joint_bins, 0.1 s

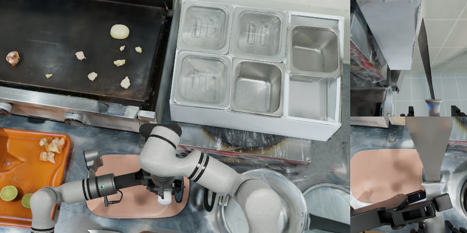R joints 127 83 -134 -50 -64 -107 249, 252 48 291, 0 0 -100, 12 -99 0, 37. L joints 3 -110 75 112 69 74 156, 302 56 285, 37 -93 0, 0 0 100, 63. Camera 2 -21 1329, 41 7 -91, 17 -99 0

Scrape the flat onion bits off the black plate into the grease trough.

128 128 127 128 129 128 128 0 128 128 128 128 128 128 128 255
